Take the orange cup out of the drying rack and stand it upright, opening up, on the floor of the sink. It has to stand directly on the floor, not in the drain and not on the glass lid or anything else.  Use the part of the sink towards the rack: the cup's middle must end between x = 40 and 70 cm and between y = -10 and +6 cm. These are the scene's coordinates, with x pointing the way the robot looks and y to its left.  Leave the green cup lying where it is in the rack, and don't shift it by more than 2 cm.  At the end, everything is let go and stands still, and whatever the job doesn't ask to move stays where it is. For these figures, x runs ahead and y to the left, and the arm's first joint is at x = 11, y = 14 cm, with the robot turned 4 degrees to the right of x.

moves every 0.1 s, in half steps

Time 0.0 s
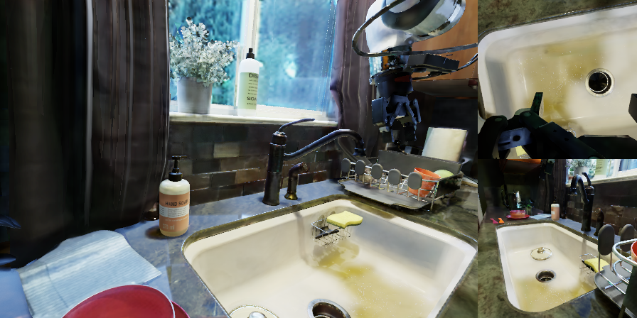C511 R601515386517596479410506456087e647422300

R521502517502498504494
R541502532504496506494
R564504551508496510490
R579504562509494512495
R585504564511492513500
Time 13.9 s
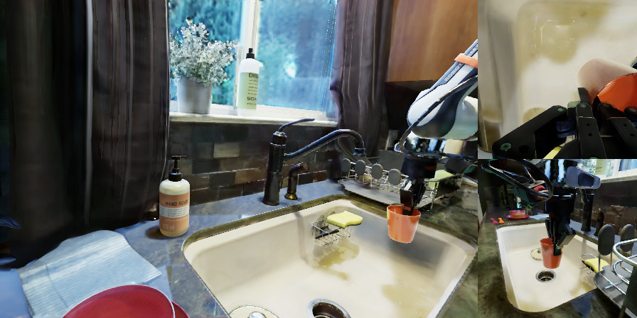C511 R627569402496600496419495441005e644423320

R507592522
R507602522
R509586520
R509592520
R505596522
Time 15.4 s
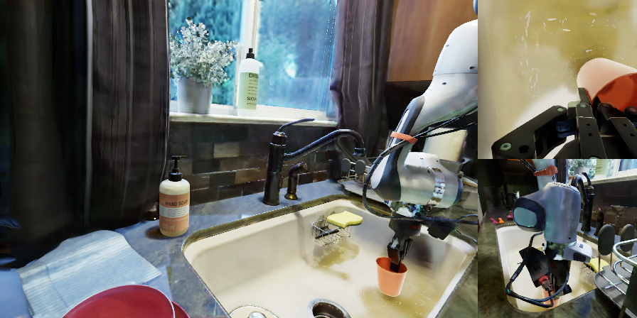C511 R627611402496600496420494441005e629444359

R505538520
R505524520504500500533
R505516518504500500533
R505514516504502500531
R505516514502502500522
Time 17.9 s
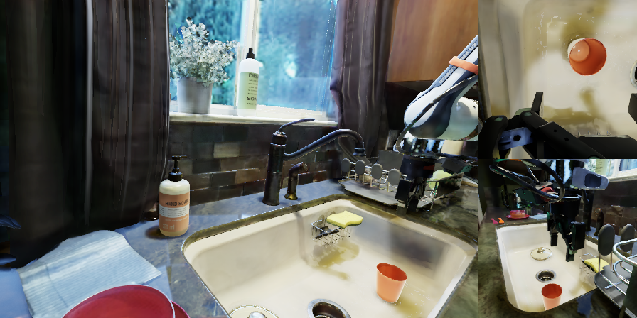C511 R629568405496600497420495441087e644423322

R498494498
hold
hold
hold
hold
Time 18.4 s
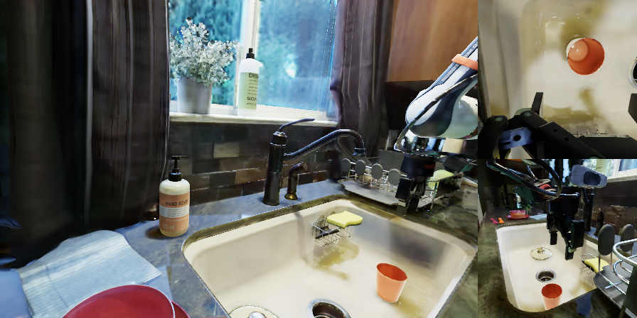C511 R628567405496600497419495441087e645423321

hold
hold
hold
hold
hold
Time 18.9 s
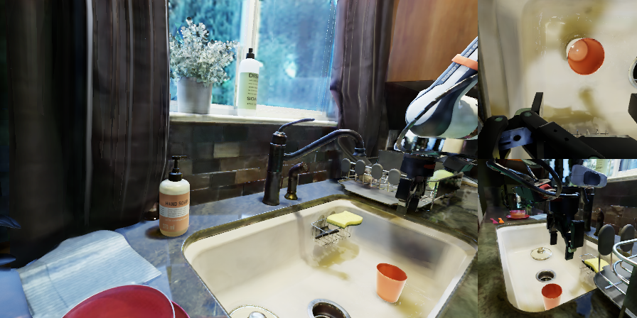C511 R628567405496600497419495441087e645423321

hold
hold
hold
hold
hold
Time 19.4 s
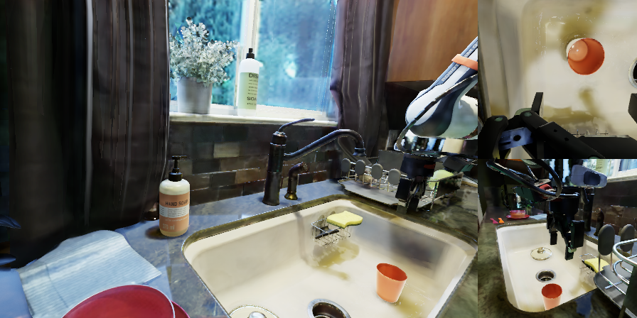C511 R628567405496600497419495441087e645423321

hold
hold
hold
hold
hold
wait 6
done
